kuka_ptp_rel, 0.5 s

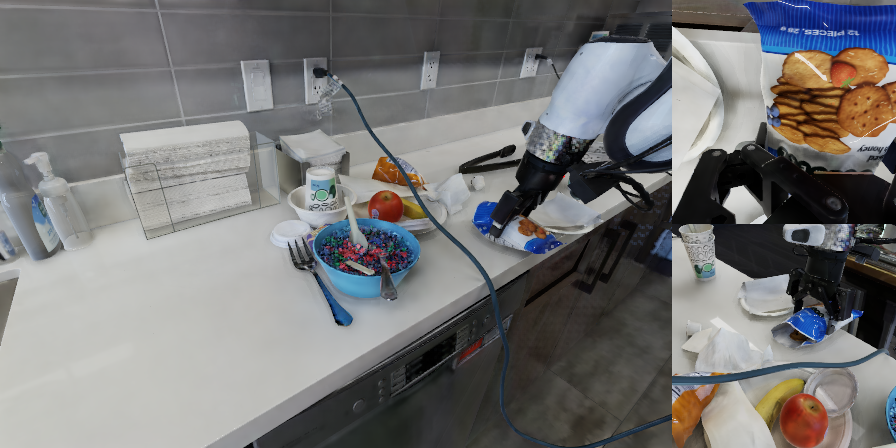R joints 7 24 -2 -145 -14 182 16, 490 69 24, 21 2 -98, -6 100 0, 88. Camera 194 667 367, 73 -46 -50, -54 -84 0

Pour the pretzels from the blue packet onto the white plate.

PTP_REL {A1 -0.13, A2 0.07, A3 0.04, A4 0.09, A5 -0.43, A6 -0.01, A7 0.36}
GRIP(88.6)
